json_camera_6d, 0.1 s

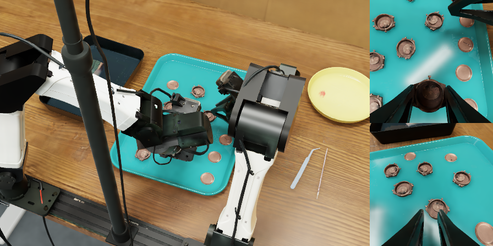R 80 -32 1177, -70 -2 71, 54 -66 52, 14. L -2 43 1115, 26 5 96, 92 28 -26, 37. Camera 999, 0 -59 -81
{"right": {"position": [0.080, -0.032, 1.177], "rotation": [-0.465, -0.747, -0.475, 0.539, -0.664, 0.518], "gripper": 0.014}, "left": {"position": [-0.002, 0.043, 1.115], "rotation": [0.285, -0.958, -0.026, 0.922, 0.282, -0.265], "gripper": 0.037}}

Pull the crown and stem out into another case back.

{"right": {"position": [0.080, -0.032, 1.177], "rotation": [-0.464, -0.746, -0.477, 0.537, -0.665, 0.518], "gripper": 0.014}, "left": {"position": [-0.023, 0.024, 1.128], "rotation": [0.534, -0.842, -0.084, 0.770, 0.525, -0.362], "gripper": 0.025}}
